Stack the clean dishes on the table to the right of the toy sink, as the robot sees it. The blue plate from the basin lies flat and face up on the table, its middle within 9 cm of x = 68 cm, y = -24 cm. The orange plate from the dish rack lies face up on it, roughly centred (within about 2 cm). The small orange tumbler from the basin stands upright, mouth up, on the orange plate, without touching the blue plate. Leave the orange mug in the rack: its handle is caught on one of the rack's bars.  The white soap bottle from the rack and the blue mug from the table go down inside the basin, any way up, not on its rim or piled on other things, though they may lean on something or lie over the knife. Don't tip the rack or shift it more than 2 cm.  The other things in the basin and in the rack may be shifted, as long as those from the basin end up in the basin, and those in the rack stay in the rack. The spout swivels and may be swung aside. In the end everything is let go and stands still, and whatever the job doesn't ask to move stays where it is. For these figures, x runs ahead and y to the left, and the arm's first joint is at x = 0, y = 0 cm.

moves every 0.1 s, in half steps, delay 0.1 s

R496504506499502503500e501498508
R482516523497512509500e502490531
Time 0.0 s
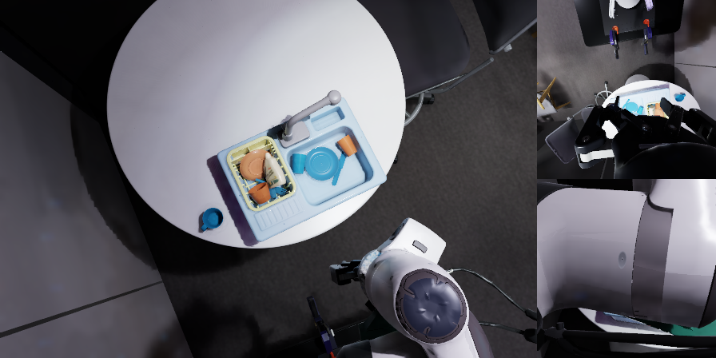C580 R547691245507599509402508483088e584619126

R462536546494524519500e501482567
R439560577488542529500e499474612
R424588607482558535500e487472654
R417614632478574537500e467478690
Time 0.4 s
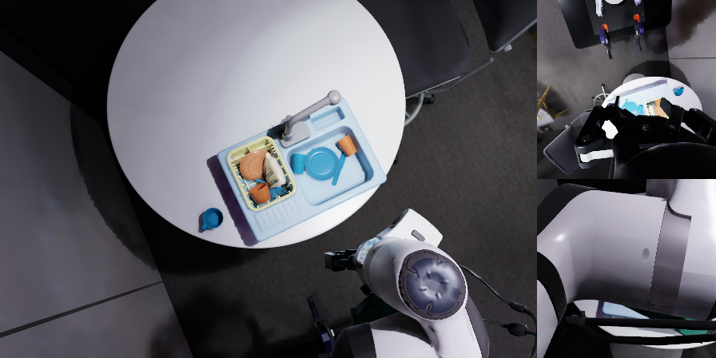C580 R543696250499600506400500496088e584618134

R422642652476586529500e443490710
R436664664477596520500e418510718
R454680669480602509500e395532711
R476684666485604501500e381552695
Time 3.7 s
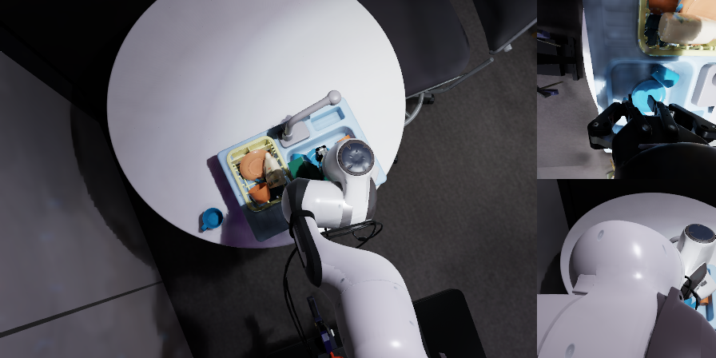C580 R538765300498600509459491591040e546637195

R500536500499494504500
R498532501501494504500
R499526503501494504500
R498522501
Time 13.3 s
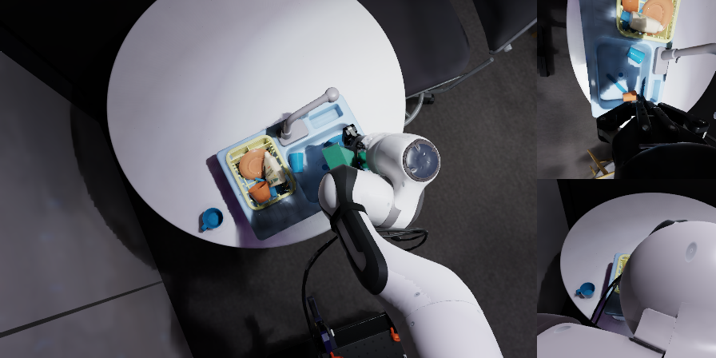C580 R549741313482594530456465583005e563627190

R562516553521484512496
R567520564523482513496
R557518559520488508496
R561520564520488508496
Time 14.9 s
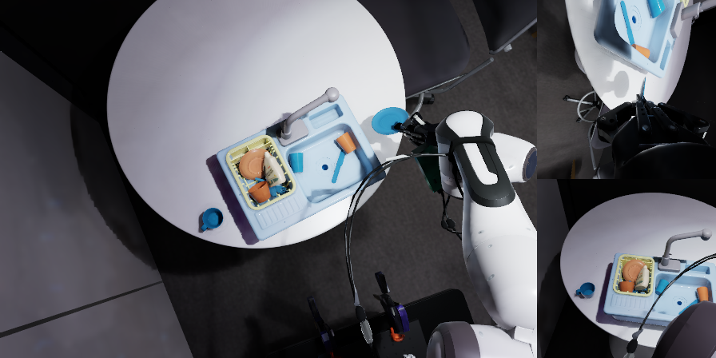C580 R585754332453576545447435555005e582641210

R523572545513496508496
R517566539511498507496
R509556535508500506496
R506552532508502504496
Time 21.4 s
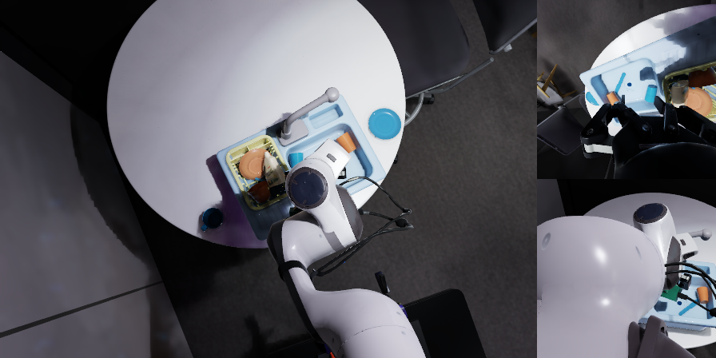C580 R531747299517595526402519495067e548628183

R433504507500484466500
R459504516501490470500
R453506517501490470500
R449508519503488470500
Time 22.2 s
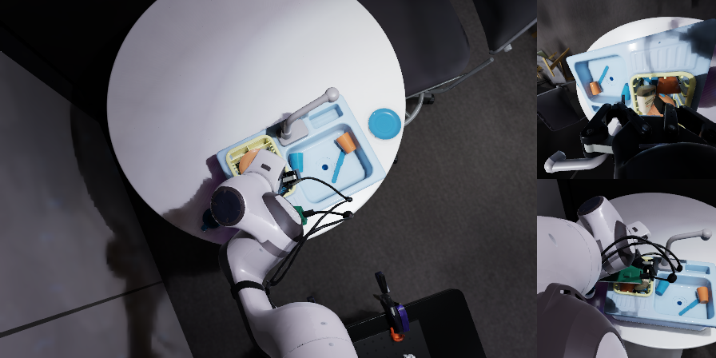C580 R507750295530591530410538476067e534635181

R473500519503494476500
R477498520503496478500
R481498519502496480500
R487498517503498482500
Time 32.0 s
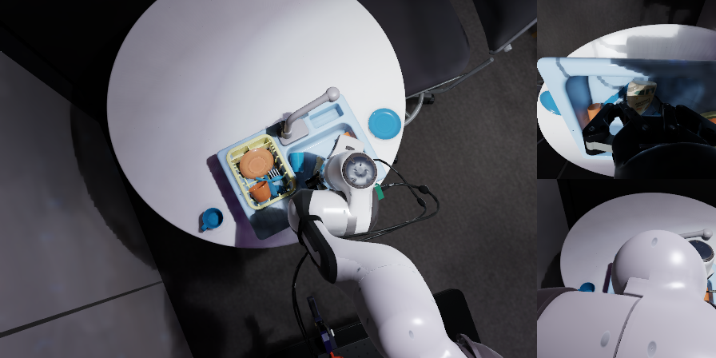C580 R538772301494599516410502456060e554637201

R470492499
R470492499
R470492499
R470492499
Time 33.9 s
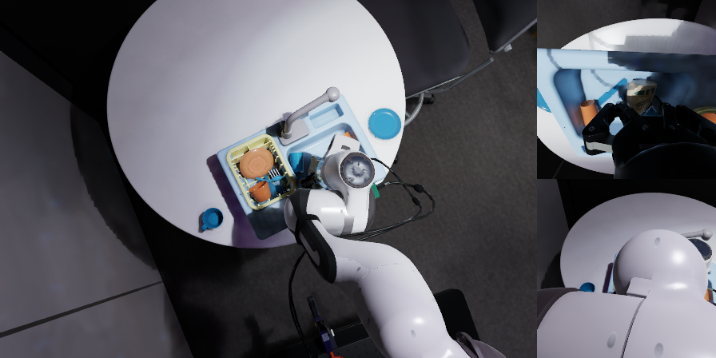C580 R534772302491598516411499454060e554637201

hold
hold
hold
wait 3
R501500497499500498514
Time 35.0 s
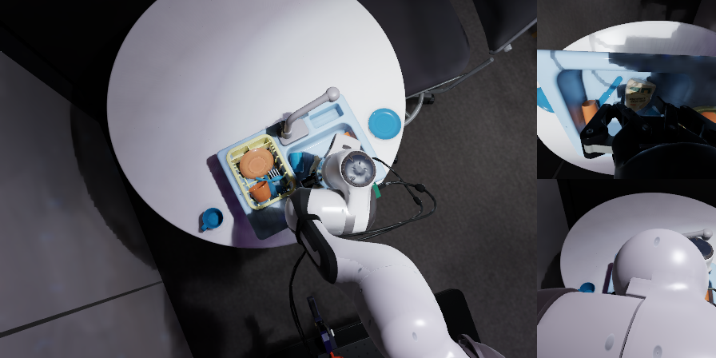C580 R535770301492599515411500454068e555636200

R470400493496534501500
R461422490496546501500
R457444491496550499500
R456464493495554497464
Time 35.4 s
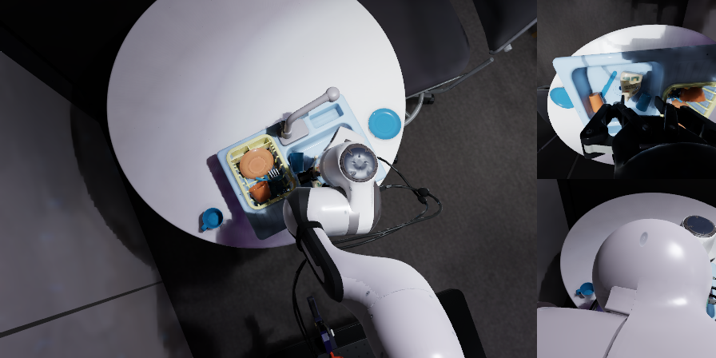C580 R532756301492599514407497464068e556631193

R456472500493554498464
R453478505493558498468
R453480509493558498477
R450486514495560497486
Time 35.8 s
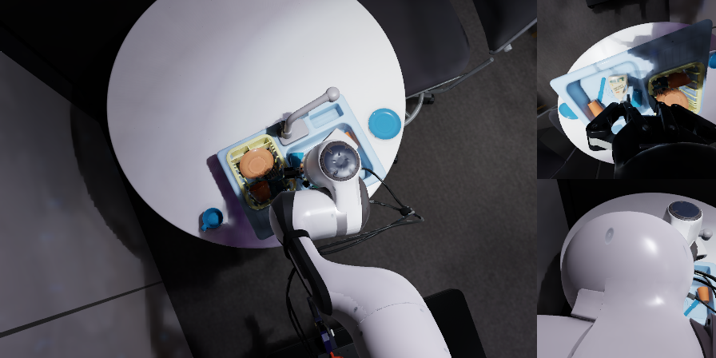C580 R523750298494599512400495493041e553630190

R447492517494560496500
R446500522494560496500
R445504524494560496500
R452506526496552495500
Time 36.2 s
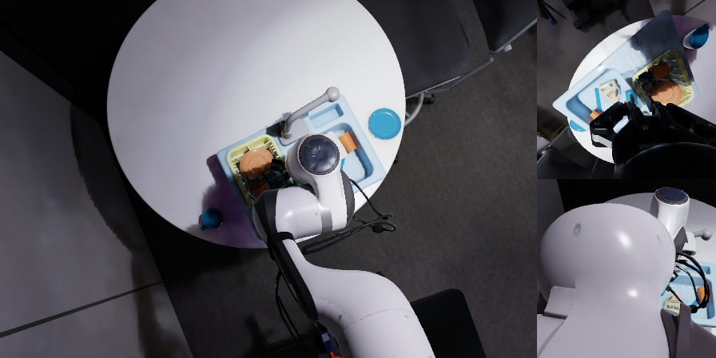C580 R515747297496599509403494522032e549631189

R458508526498544494500
R462508525498540494500
R463508523496538495500
R463508523497538497500
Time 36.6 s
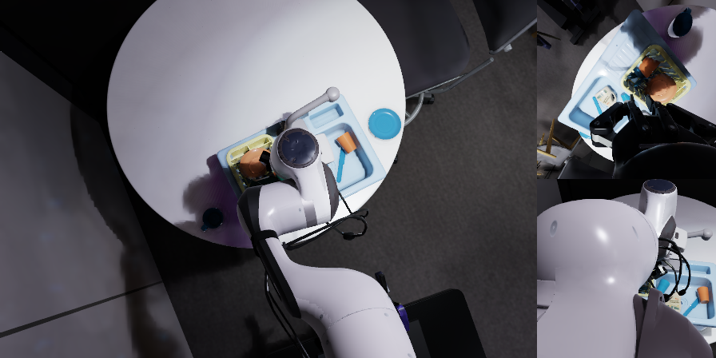C580 R509746298498600507409495542032e545633190

R461508523497536497500
R459508524497536499500
R458510524497538499500
R449510529496544499500
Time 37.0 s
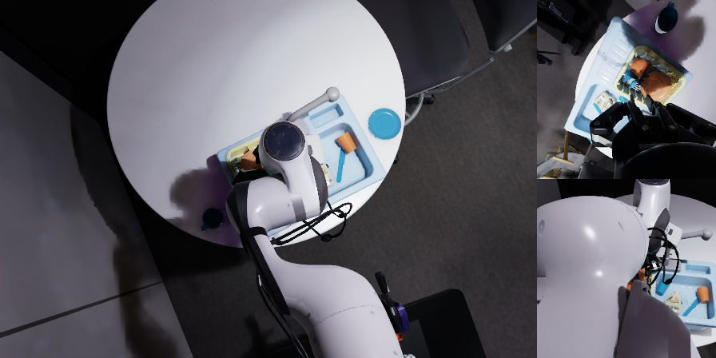C580 R505745299500600505417497556032e542636191

R442512536496550499500
R439516545496550499500
R443520550497546499500
R454522545497536499500
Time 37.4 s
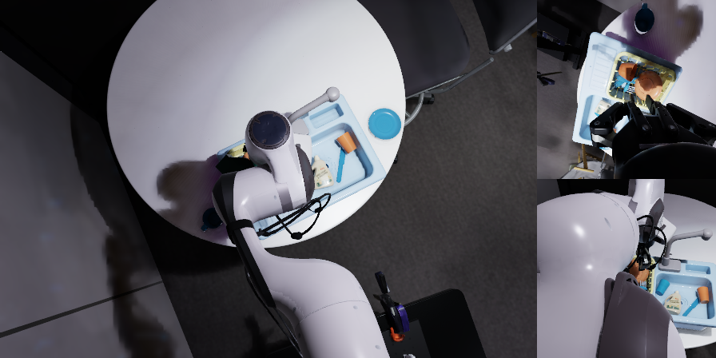C580 R498745302499600503431498573032e539640194

R462524544497530499500
R467522540497526499500
R471520539497524499500
R474520536497522499500
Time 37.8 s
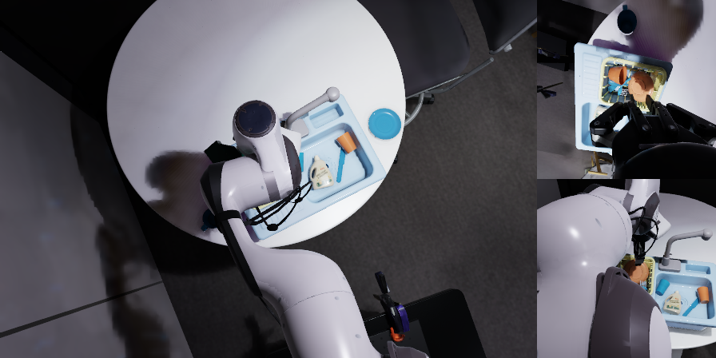C580 R493746306500600501441499581032e535645197

R475520533498520501500
R477520533498520501500
R476520531498520501500
R478518528498518501500
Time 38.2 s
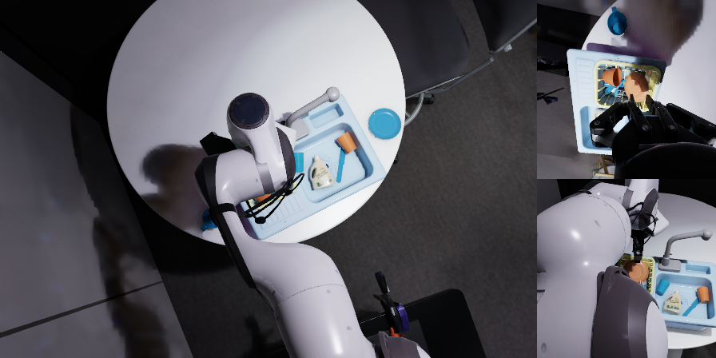C580 R491746308500600501447500585032e533649199

R483518525500514500500
R485518520500510500500
R489518516500508500500
R492516513498506501500
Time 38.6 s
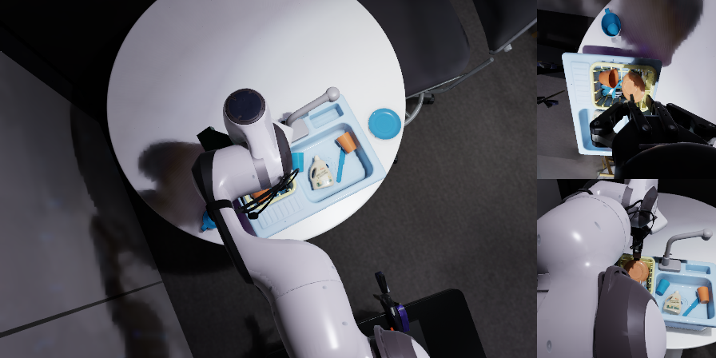C580 R490746310501600501451500587032e533652201

R492516513498506501500
R494516513498506501500
R493516511
R494512506
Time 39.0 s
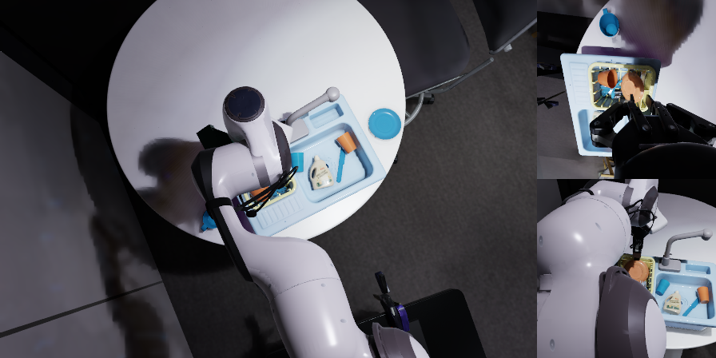C580 R489747311501600500452500588032e532653202

R495508504
R496500499
R497496499
R499496496
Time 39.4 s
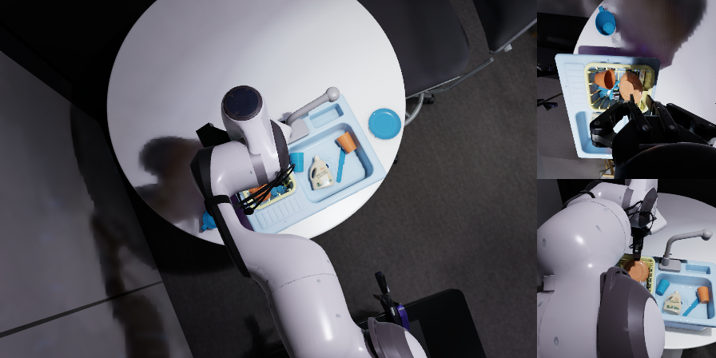C580 R489749312501600500453500588032e532655203

R499496496
R501498496
R501498496
R501498496
R501498496
R501498496
R501496497
R501512497
R499526498
R500534500500502500500
R499538503
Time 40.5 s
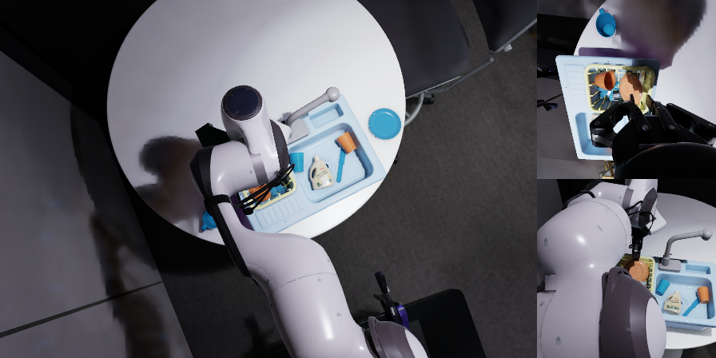C580 R488750311500600499453501588032e532655203

R498540507
R497538509
R498536513
R499534515506502500500
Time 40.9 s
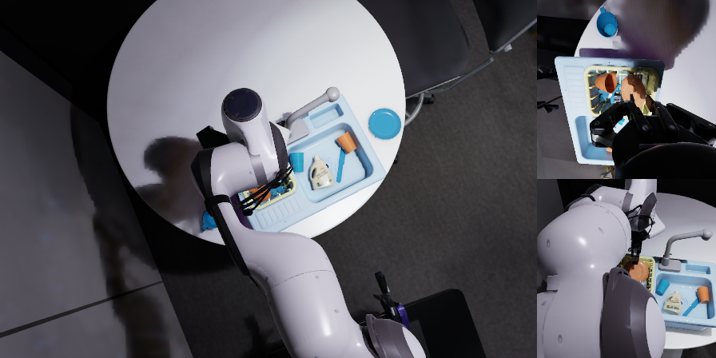C580 R488753310501600497453503588032e532656204

R499534515506502500500
R498534513506502500500
R498528513
R498522513
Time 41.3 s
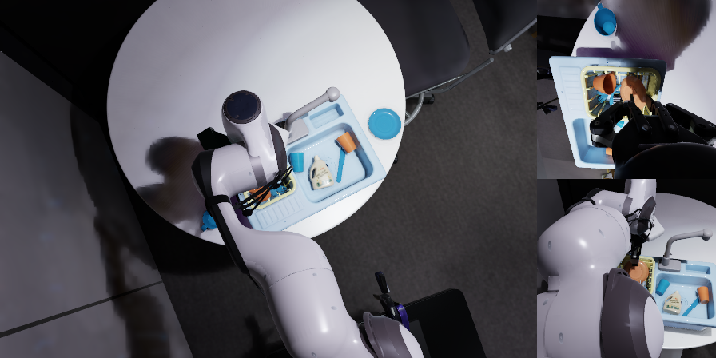C580 R488756310501600498454503589032e531658204

R498516513
R498516513
R498516513
R499516511
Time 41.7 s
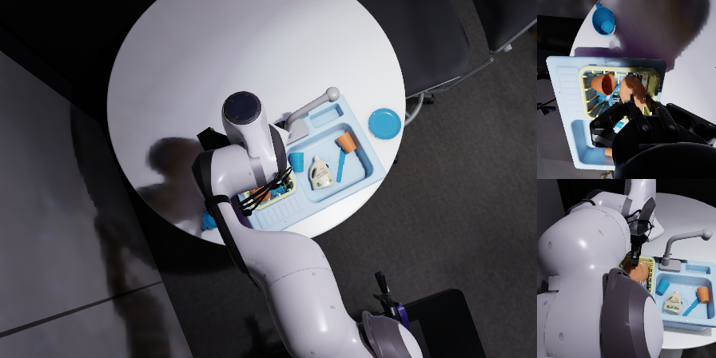C580 R488757311501600499454502589032e531658205

R500512506
R501504502
hold
R499494498
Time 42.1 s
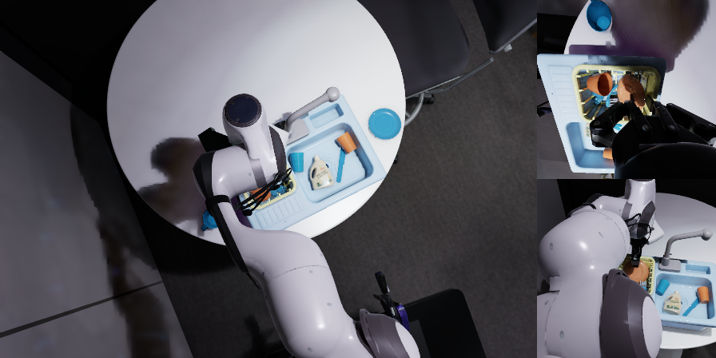C580 R488759312501600500454500589032e530659205

R499494498
R499494498
R499494498
R499494498
R501494497
R502494499
R502496499
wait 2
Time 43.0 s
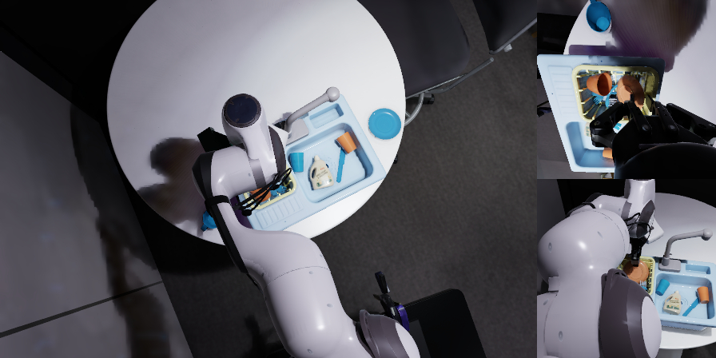C580 R488758313501600501454500589032e530659205

R501500497
R501500496
R508496485
R513490477
R518484467
R520482460
R523486455
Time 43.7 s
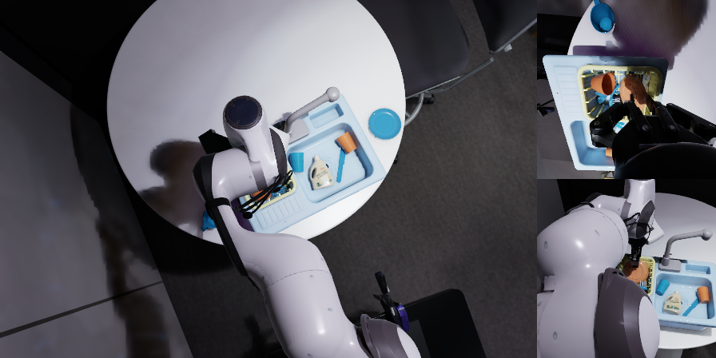C580 R489758311501600500455501589032e530657203

R524492452
R527500453
R529506455
R528508457
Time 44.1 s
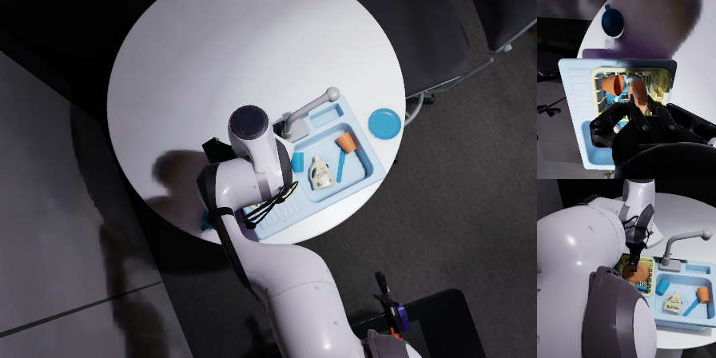C580 R491756304500600499456501590032e531651199

R527508462502494499500
R520504472502492499500
R516500484504492499500
R511498494504492499468
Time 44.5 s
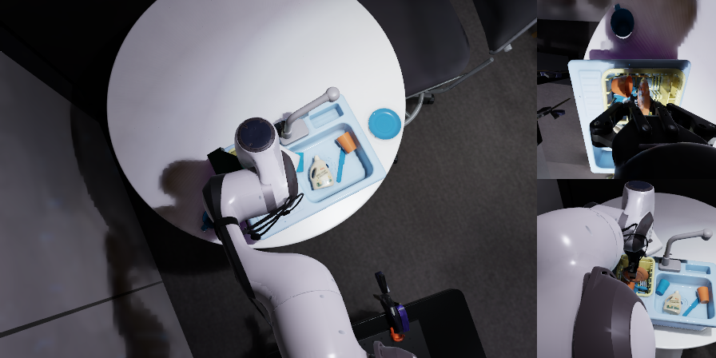C580 R494758299500600498457501590032e532647196

R509496501504492499468
R508496504504492499472
R506496506504492499481
R506498504504494499491
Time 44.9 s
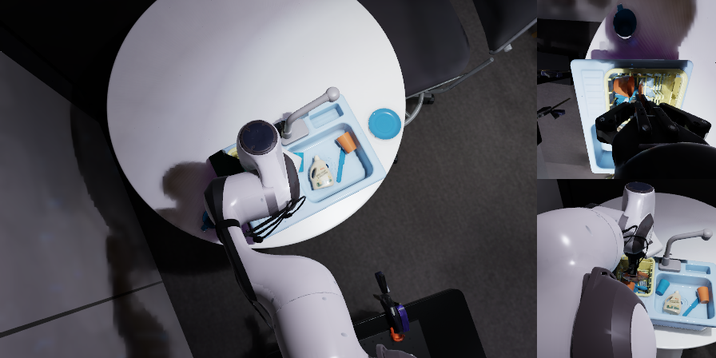C580 R495758298500600499456501590007e533645195

R505498503
R503482501
R501466502
R498428501
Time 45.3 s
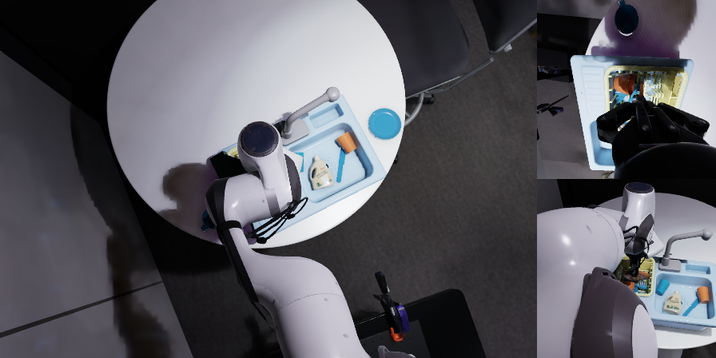C580 R495757298500600500454500589005e533644194

R497394499
R508378493498500501496
R516374491501502502496
R544410488507498508496
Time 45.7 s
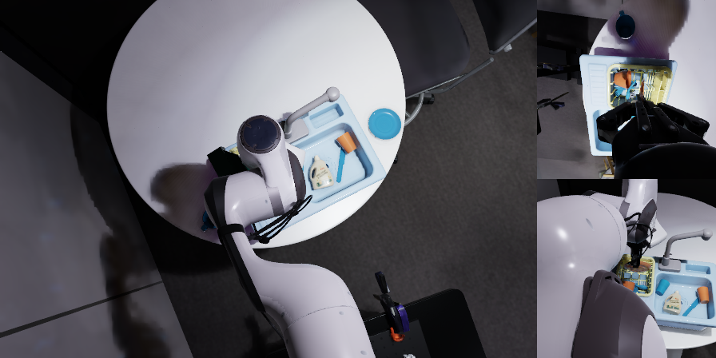C580 R495746299499600503452497588005e536640192

R570448483513496513496
R577482479513492515496
R587500476518490517496
R589502477521488518496
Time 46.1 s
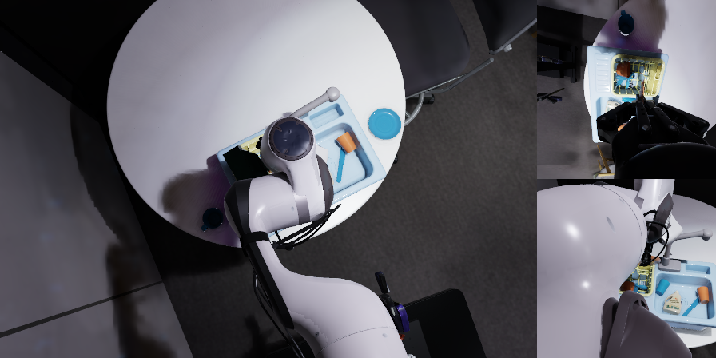C580 R505734300493599511450488585005e545631185

R585500476521488518496
R585498485520490521496
R585496497518490523496
R582496505518492522496
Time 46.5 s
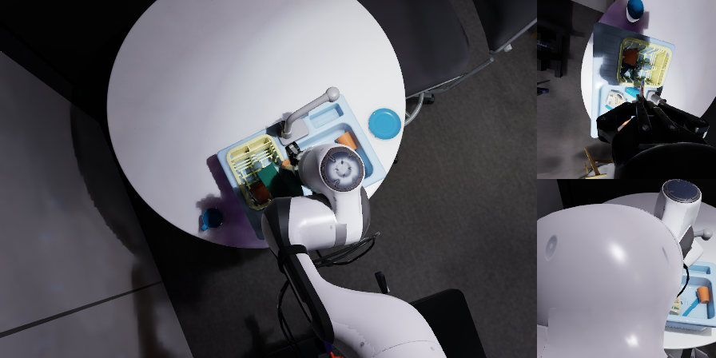C580 R518735299485597521445474579005e555625181

R582498519515492520496
R578502531514494518496
R572502540514494517496
R571504550515494514496
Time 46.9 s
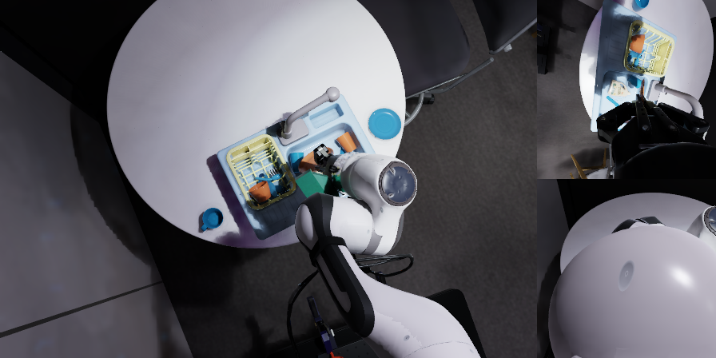C580 R532736300476593528444464574005e562622180

R569506557515496514496
R571510563513496513496
R552512557509498510496
R552514563509498510496
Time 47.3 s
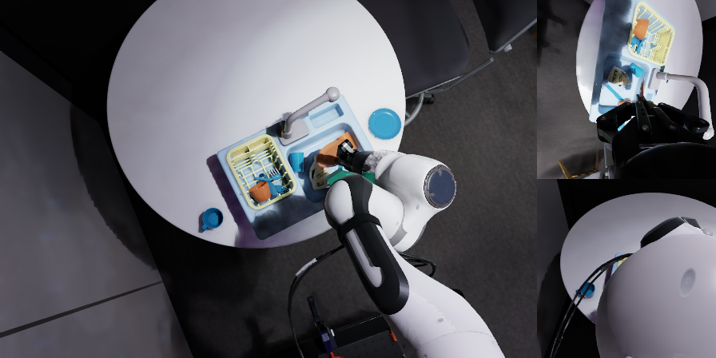C580 R544736305470589533444455569005e565623182

R551514572509496510496
R560516579510496511496
R546514569508496510496
R549514572508496512496
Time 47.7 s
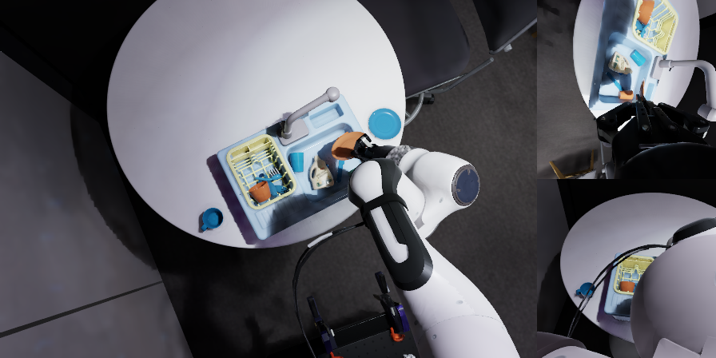C580 R554738310467587537443450566005e565624186

R550514574509494514496
R558514580509494516496
R546512571508496512496
R550516574508496512496
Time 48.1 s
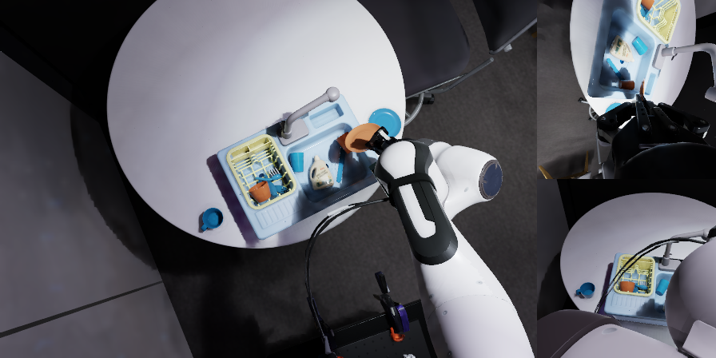C580 R564740316463584540444446562005e567627192

R549520579511494513496
R555524585511494515496
R545522574511494513496
R546532575511494513496
